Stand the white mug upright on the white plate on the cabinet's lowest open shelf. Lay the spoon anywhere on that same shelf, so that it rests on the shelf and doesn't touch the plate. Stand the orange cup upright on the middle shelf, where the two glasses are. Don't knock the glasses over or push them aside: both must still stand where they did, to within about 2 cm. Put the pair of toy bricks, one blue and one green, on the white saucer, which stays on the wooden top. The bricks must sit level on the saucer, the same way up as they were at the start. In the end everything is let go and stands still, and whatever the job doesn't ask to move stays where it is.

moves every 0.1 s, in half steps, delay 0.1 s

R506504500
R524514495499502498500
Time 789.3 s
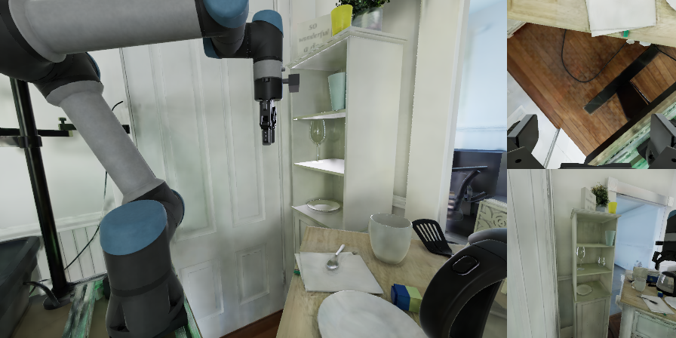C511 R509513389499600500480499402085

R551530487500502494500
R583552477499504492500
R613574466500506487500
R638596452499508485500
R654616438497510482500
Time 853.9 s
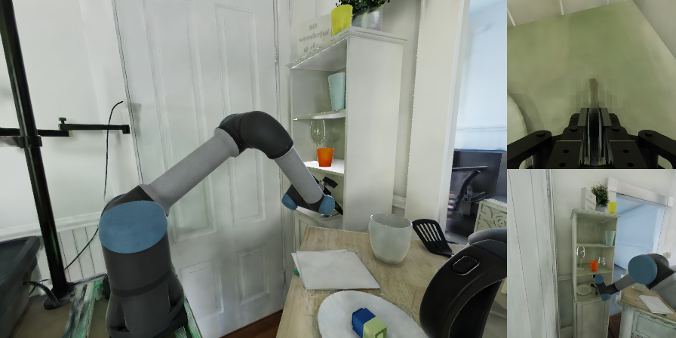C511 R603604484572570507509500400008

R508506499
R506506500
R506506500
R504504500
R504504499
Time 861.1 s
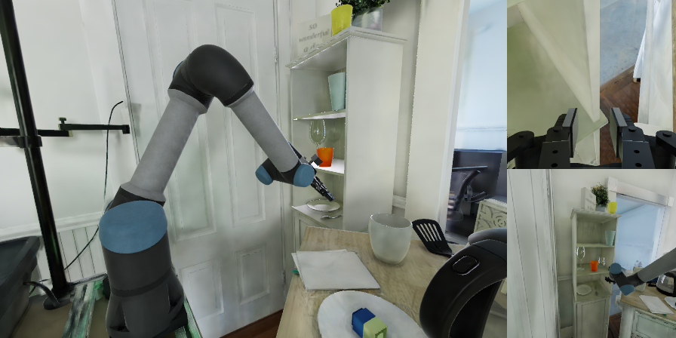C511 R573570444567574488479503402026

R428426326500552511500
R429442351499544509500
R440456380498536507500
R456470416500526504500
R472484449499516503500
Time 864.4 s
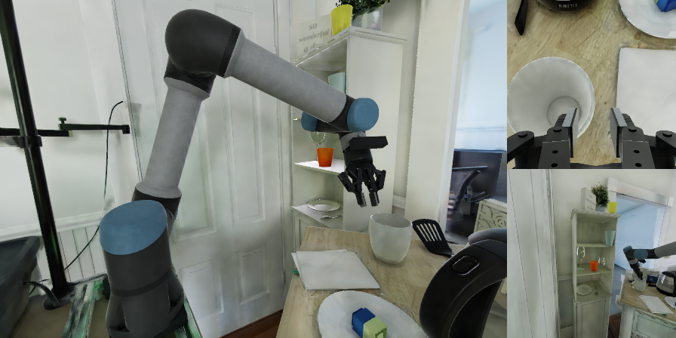C511 R576555384502587450400500497026

R503502501
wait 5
R500510494
R500520489
R499526485
R497530482
R497532480
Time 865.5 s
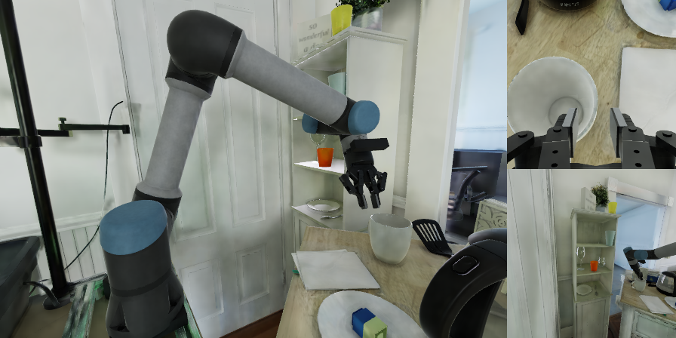C511 R577557383502587450400501497026

R497532480
R497530482
R496528482
R496526484
R497524486
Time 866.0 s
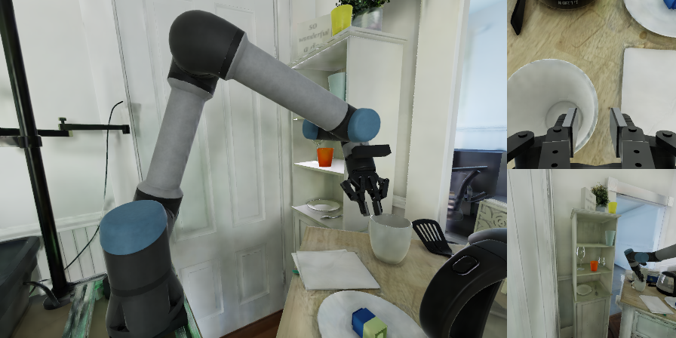C511 R577561381502587450400501497026

R497524486
R498522488
R496520489
R496516491
R496516491
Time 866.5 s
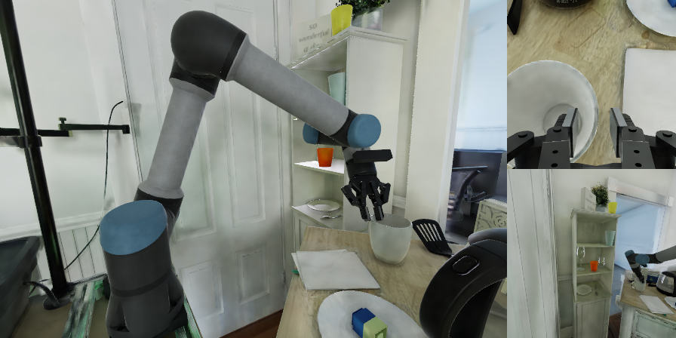C511 R577564379502587450400501497026

R496514491
R497514493
R497512493
R497512493
R495512493
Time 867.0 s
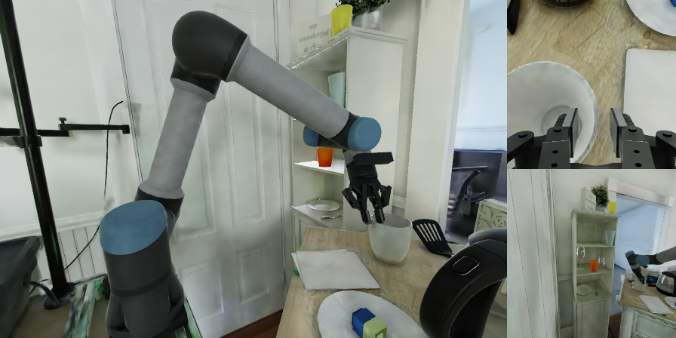C511 R577565378502587450400501497026

R495512493
R495512493
R496512495
R498510494
R498510494
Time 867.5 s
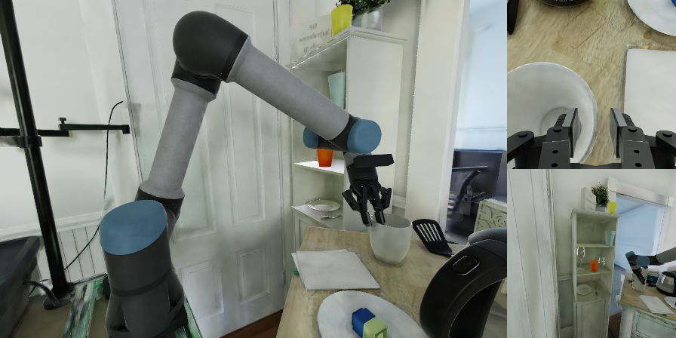C511 R577566378502587450400501497026

R497510493
R495510493
R495510493
R496510495
R497508497
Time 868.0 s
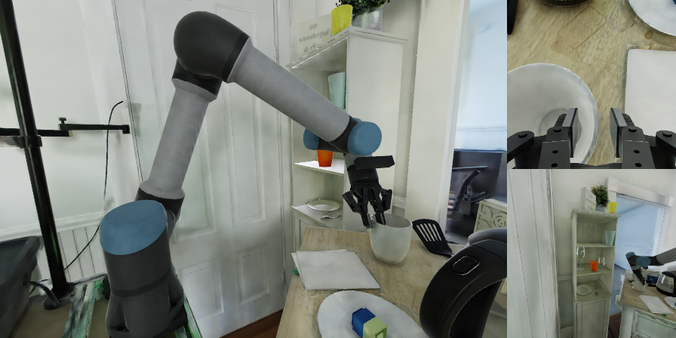C511 R577567377502587450400501497026

R497506497
R497504497
R497504497
R497504497
R497502499
hold
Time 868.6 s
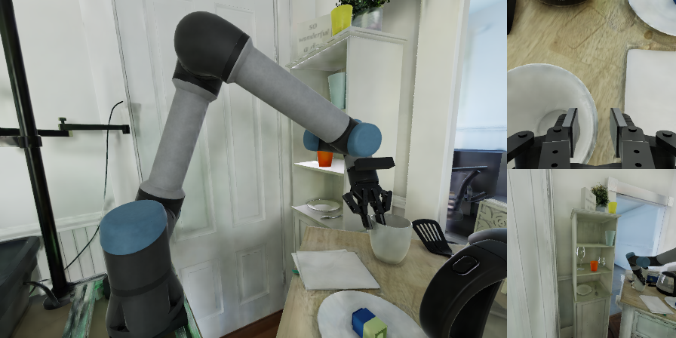C511 R577568376502587450400501497026

hold
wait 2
R500500500500500500474
R500500500500500500474
R500500500500500500474
hold
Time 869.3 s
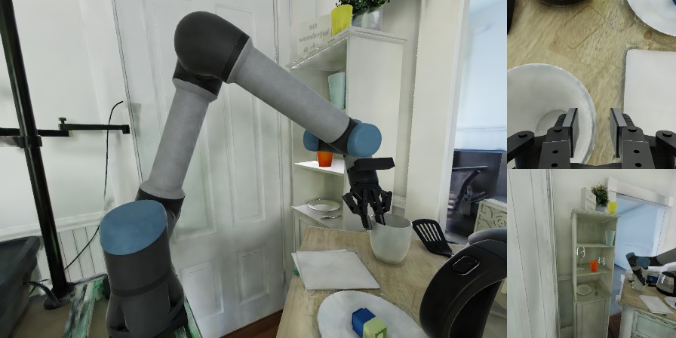C511 R577568376502587450400500497019

R500498500500500500488
R500498500500500500492
R500486500500496500492
R502474499500492500492
R503470501500490500492
R508472499500478500492
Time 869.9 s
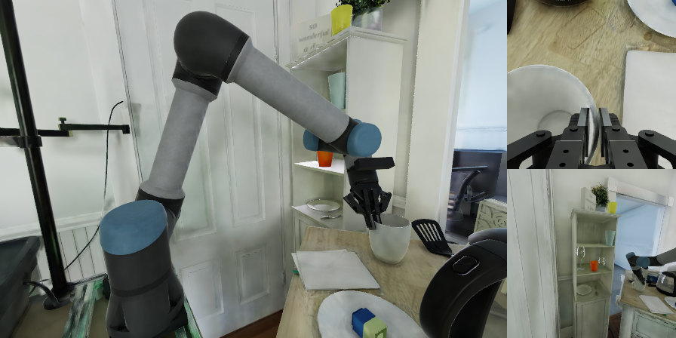C511 R577568376502586450400500496008

R512478498500466500492
R518484496500452500492
R519488495501444497493
R521490494501438497493
R521492494501436497493
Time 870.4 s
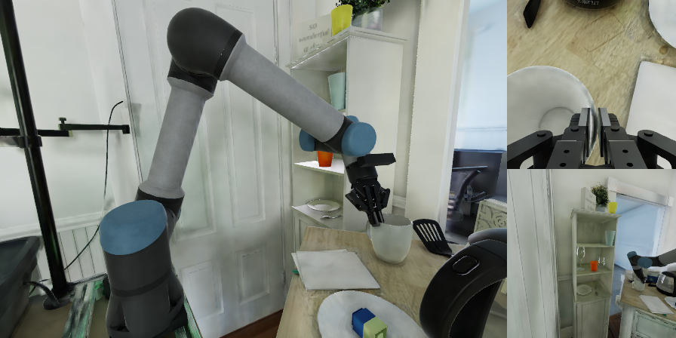C511 R578565376511587451403499477007

R522492496499434498493
R522494496499434498493
R522494496499434498493
R522494496499434498493
R520494497502434499493
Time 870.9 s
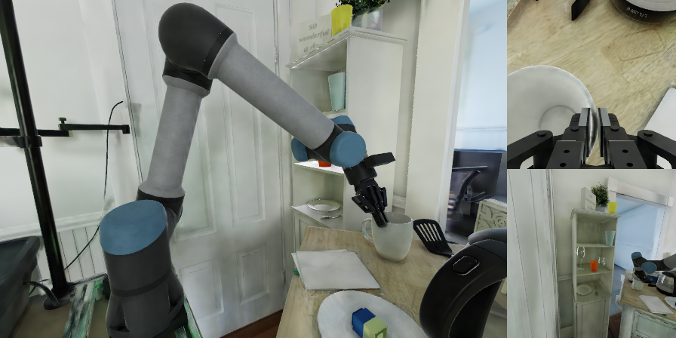C511 R582565375527587458416499446007

R520494497502432499493
R520494497502432499493
R520494497499432498493
R520494497499434498493
R520494497499434498493
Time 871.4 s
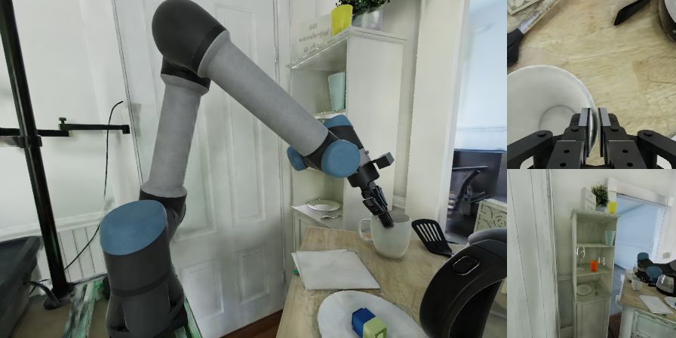C511 R585565374539587470440500420007

R520494497499434498493
R520494497501434497493
R520494497501432497493
R518492497501432497493
R518492497501432497493
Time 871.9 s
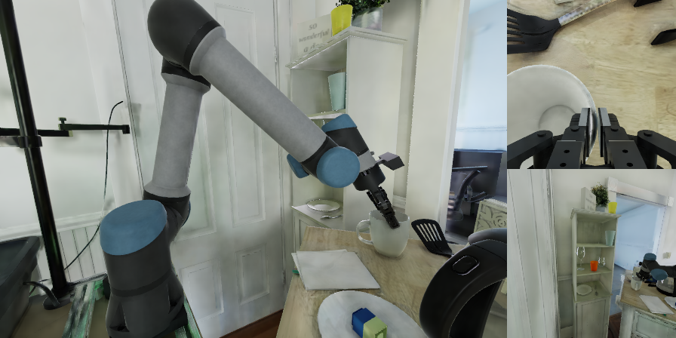C511 R588565374547587485471500404007

R518492496499434498493
R518492496499434498493
R519492495499434498493
R519492495501434497493
R519492495501434497493
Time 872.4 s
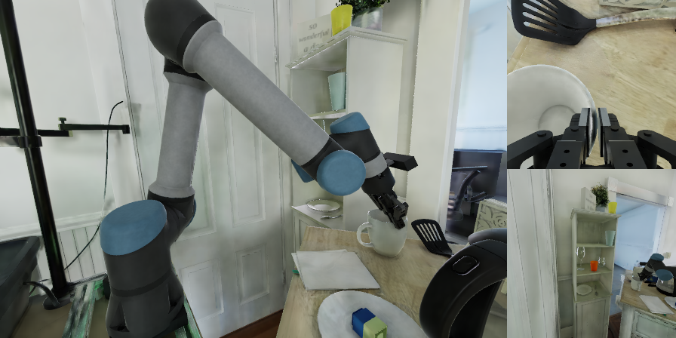C511 R590565374549587503505500400007

R520492497501434497493
R520492497501434497493
R520492497501434497493
R520492497501434497493
R521492494501432497493
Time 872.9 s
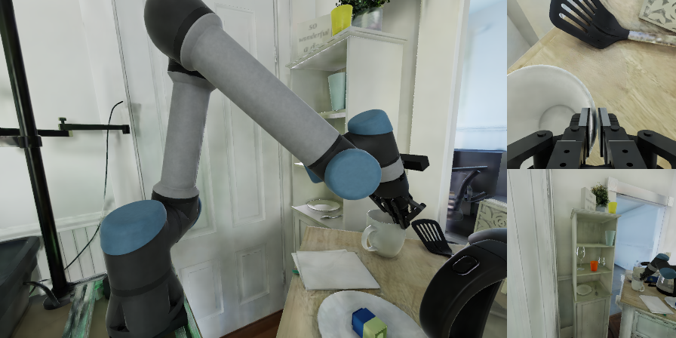C511 R593565373545587520539501408007

R521494494499432498493
R521494494499432498493
R519494495501434497493
R516494496501450497493
R516494496501454497493
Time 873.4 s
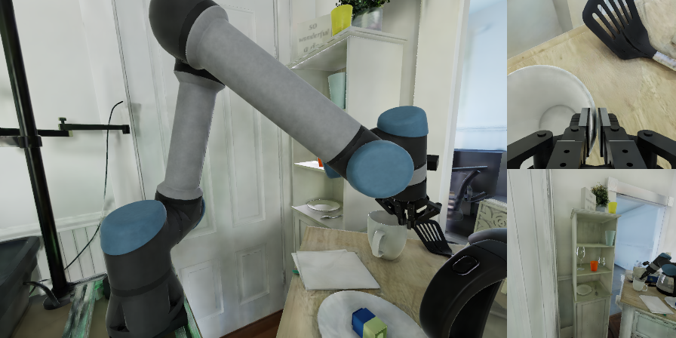C511 R595565372535587534568501427007

R516494496501456497493
R514494497501462497493
R512498498499472498493
R510500498499482498493
R508502499499488498493
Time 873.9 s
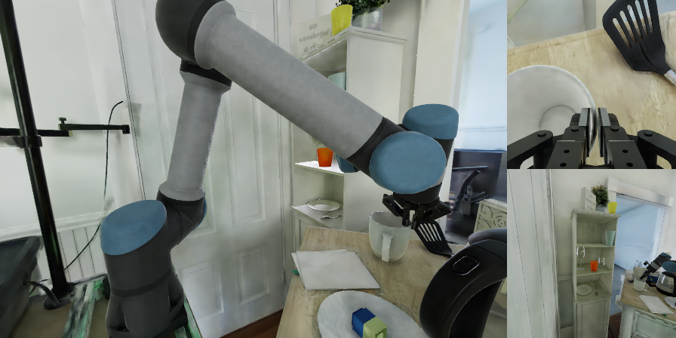C511 R597565372528587541582501443007

R506504500500492500493
R506504498
R504506499
R504508499
R502510499500498500493
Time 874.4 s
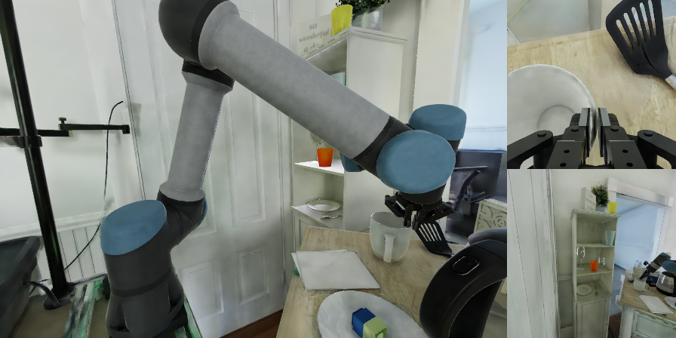C511 R598565372526587542585500447007

R502512499
R500512500
R499514498500496500493
R499516498
R497518499
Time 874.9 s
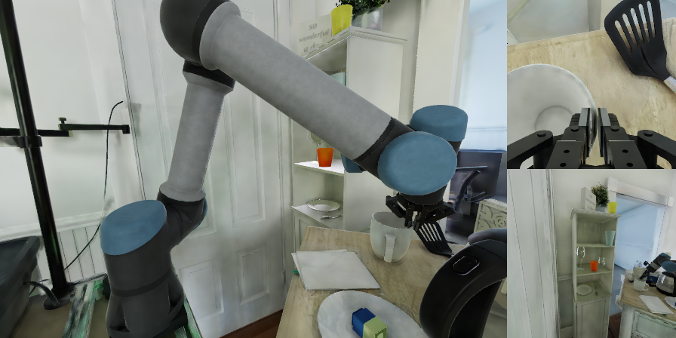C511 R598566372527586543585499447007

R497518499
R496518500
R496518500
R494518500
R494518500
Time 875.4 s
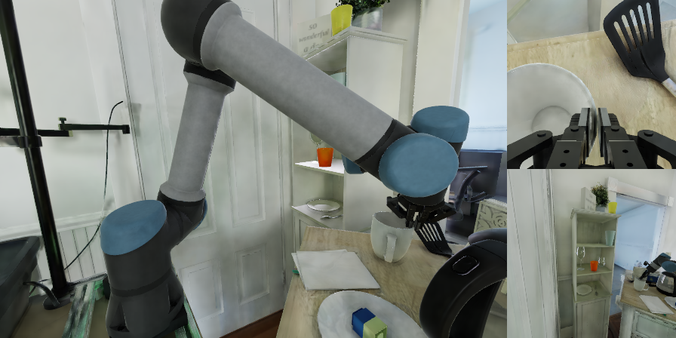C511 R599566372527586543586499448007

R494516500
R494516500
R494516500
R494516500
R492516501
R492516501
R492516501
R492516501
R492516501
R492516501500498504519
R492516501500498504519
R492516501500500504519
R494516500500500504519
R492502495501500504509
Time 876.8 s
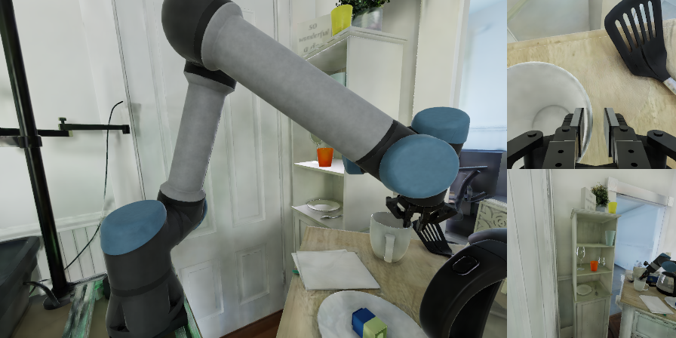C511 R598567372527586543586499449021

R490488491
R489478487
R489466483
R489456483503498497500
R491452482
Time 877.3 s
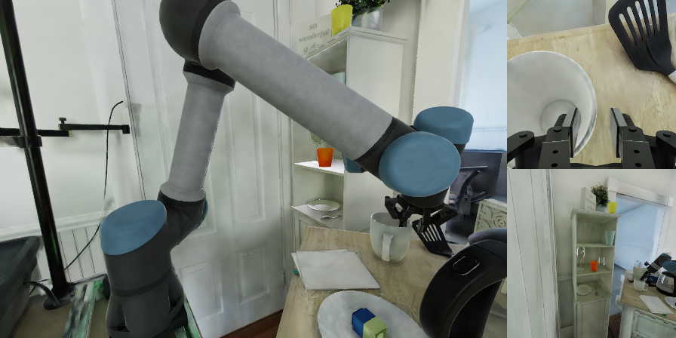C511 R597566370525587543586501449026

R492448484510494492500
R492446486515490488500
R494448489522486485500
R493452494526482484500
R497462497522486485500
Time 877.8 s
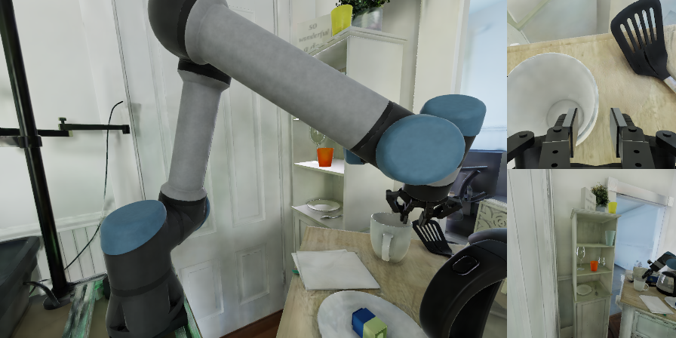C511 R595560368525583549588501452026

R497472499515490490500
R500480500508494493500
R500486500504498494500
R502488499
R502490499
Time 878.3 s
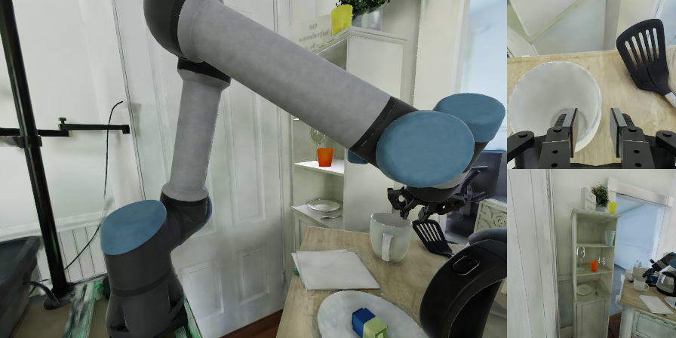C511 R595557368526578557590501457026

R502490499
R502492499
R500496500
R500498500
hold
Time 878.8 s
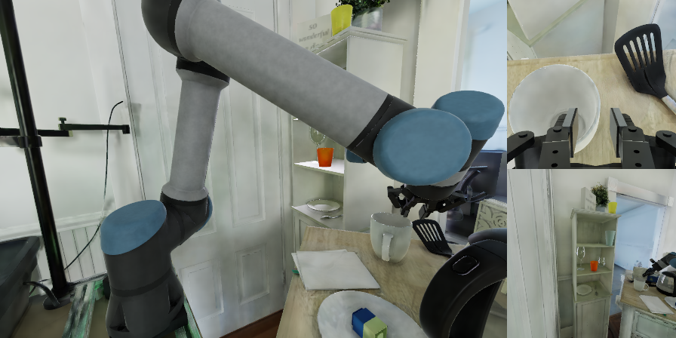C511 R595556368528577557590500457026

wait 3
R497502499499502503500
R491500493499508503500
R482498486497520503500
R469494480496532501500
R455492470496546500500
R444488464495558498500
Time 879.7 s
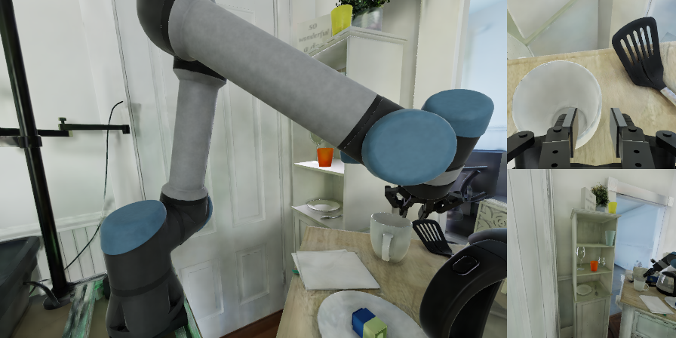C511 R593556367531578554587500451026

R431484460497568497500
R422480457500576494500
R414478458503580490500
R410476459506582487500
R407474462510580486500
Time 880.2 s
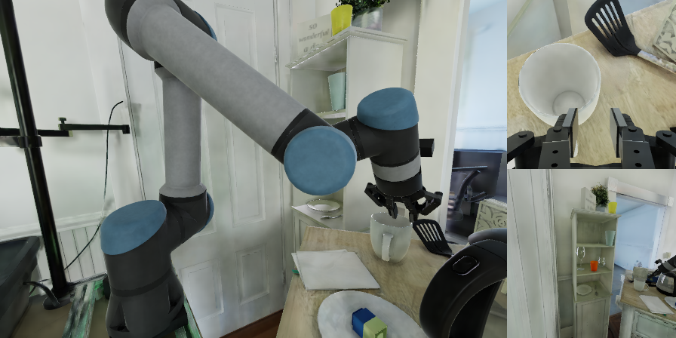C511 R582554361549578539564498424026

R410474465511574483500
R417476472513566482500
R430480477511554485500
R445484484510540488500
R464490490507526491500
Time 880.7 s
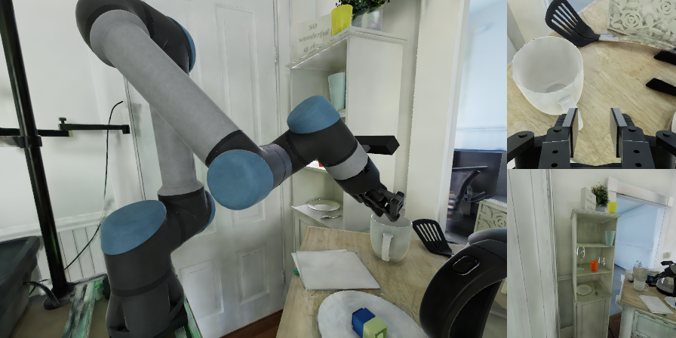C511 R570550356566572521532499405026

R479494495504516494500
R490496497501508497500
R496498500
hold
hold
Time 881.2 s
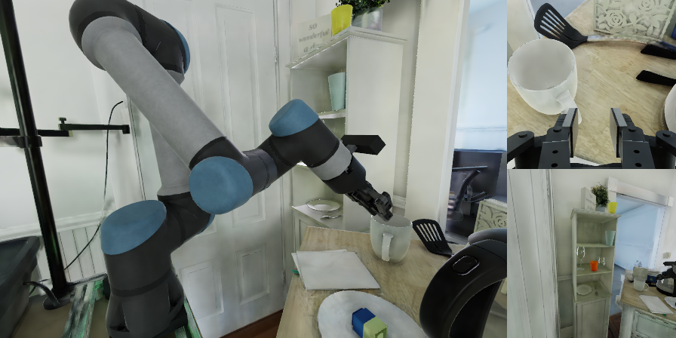C511 R566549355570570517523500403026

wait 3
R502504499
R506512500498506501500
R513526500496512500500
R518542502494520500500
R523556504491528499500
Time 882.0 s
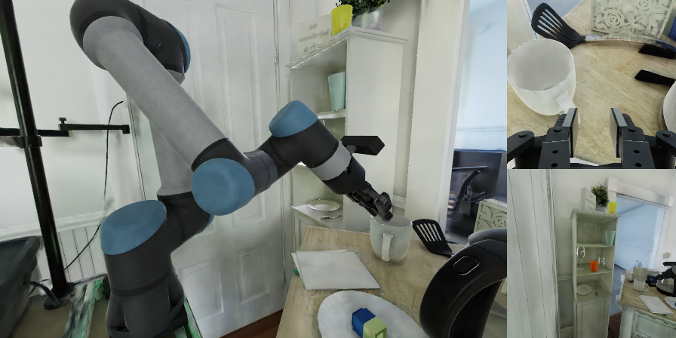C511 R567550355570570515521499402026

R524566508492536495500
R524570512492544490500
R520570518492550484500
R510566522494552479500
R501558525498552473500
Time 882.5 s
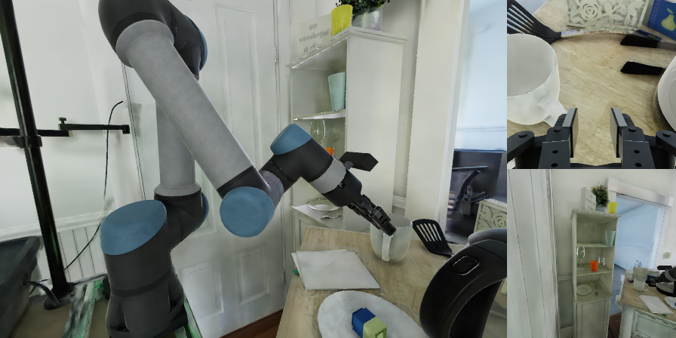C511 R570559356574567497502494400026

R491550527501550470500
R481540529505548468500
R476532526506542470500
R472524523507534472500
R477518517505526479500
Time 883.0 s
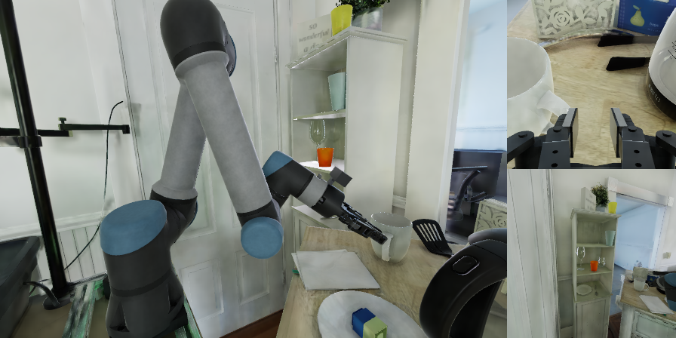C511 R569566360580556478476496403026

R483514511503516486500
R489510506504510492500
R494508502501504497500
R498506501
R500506500
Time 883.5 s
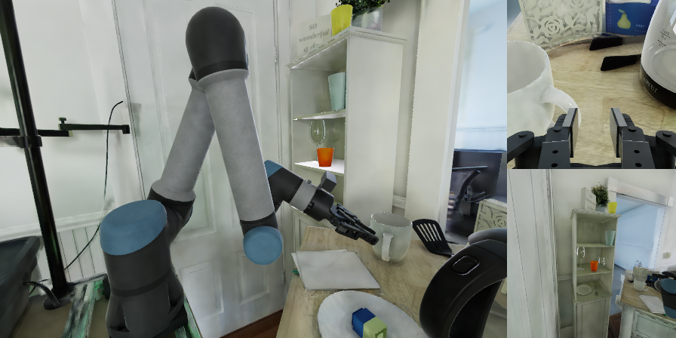C511 R567567362582550472467500406026

R500504500
hold
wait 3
R505508507500508500500
R510514515500516500500
R514520520500522500500
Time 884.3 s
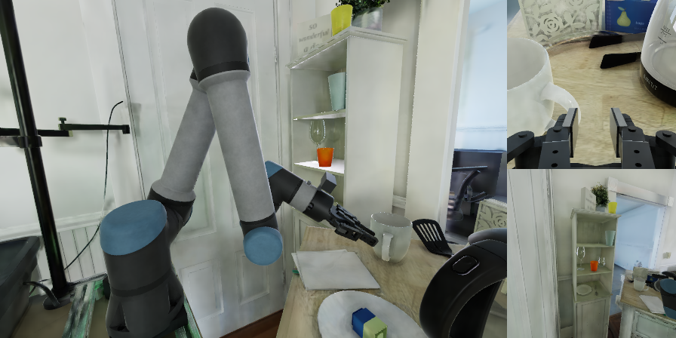C511 R567568362581550471466500406026

R518522525500524500500
R518524525499526498500
R520524525499524498500
R519520521499520498500
R519518512499516498500
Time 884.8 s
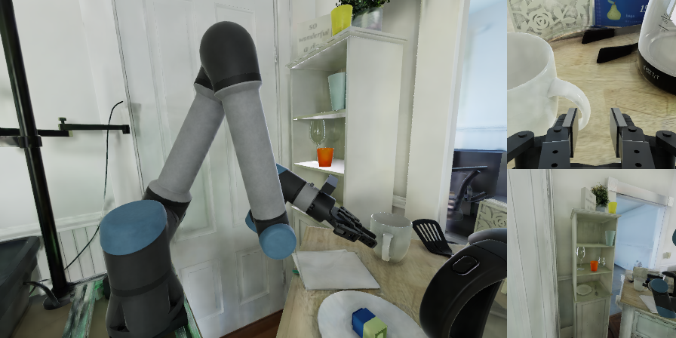C511 R569571366577550461455500411026

R519516506500510500500
R521516499500506500500
R519514495
R519514493
R519512493502502499500
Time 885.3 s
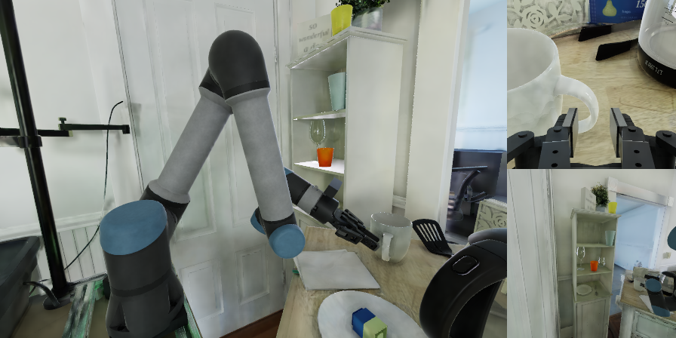C511 R572574366575550457451500413026

R515508494
R514508492
R512506493
R512506493
R512504493
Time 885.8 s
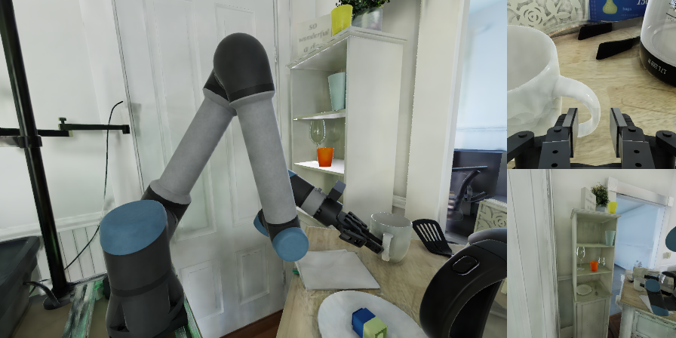C511 R574576366575551457450500413026

R512504493
R511504494
R511502494
R509502495
R509502495
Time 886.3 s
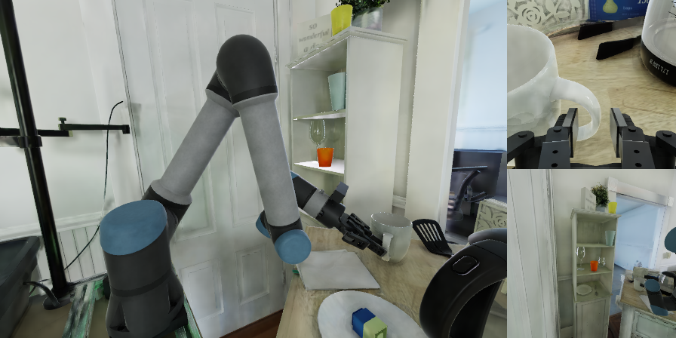C511 R575577365575551457450500413026

R509502495
R509502495
R509502495
R509502495
R509502495
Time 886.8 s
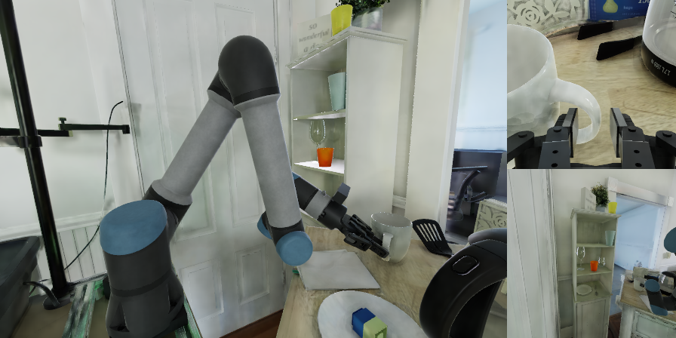C511 R576577364575551457450500413026

R509502495
R509502495
R507500495
R505500496
R505498496
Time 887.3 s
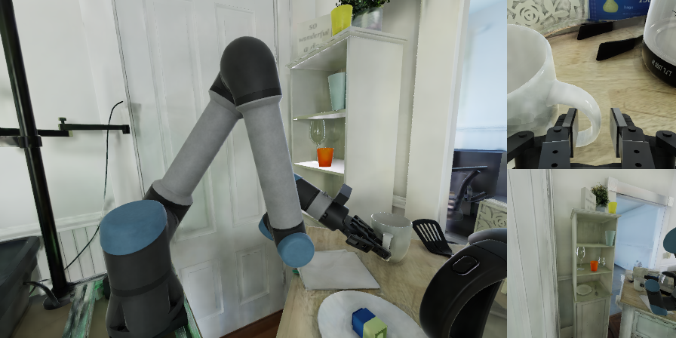C511 R577578364575551457450500413026

R504498499
R504498499
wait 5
R500500500500502500474
R500500500498502501474
R498500501498502501474
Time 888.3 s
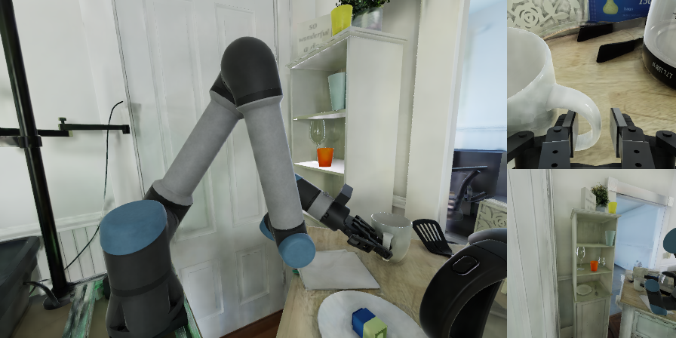C511 R578578363575550457450501414026

hold
R498500501500500500487
R498500501500500500490
R499488503500500500490
R497476503500500500490
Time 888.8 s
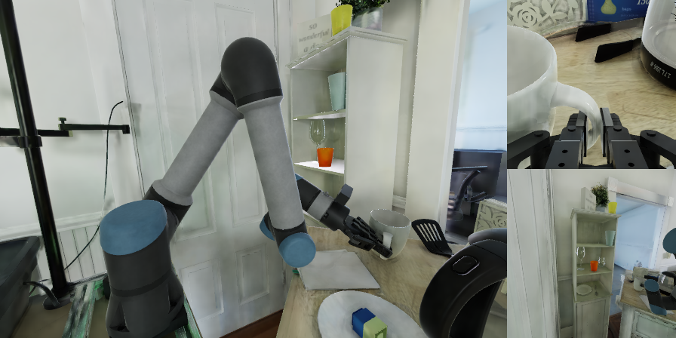C511 R578578363574550456449500414010

R496466506
R492458507
R487454511
R486452514500500496490
R482452515
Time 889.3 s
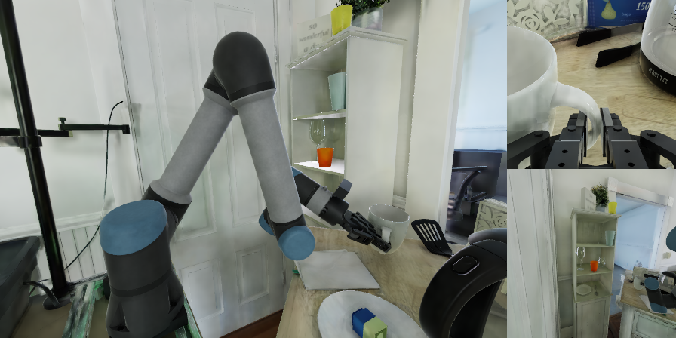C511 R577574364574550456449499414010

R481452518
R481454518
R484464515
R488474509
R493482505
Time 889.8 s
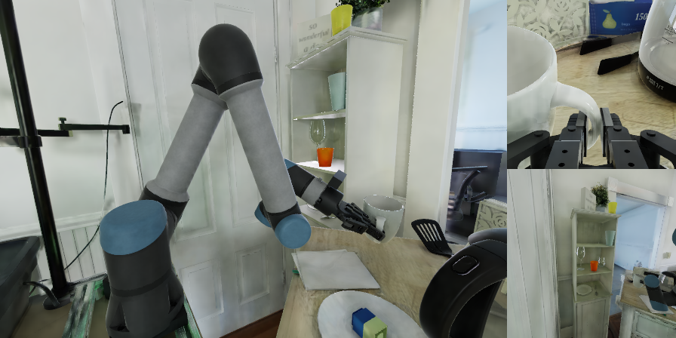C511 R574568367575549456449500414010

R496488501
R498492501
R498494501
R498494501
R498496501
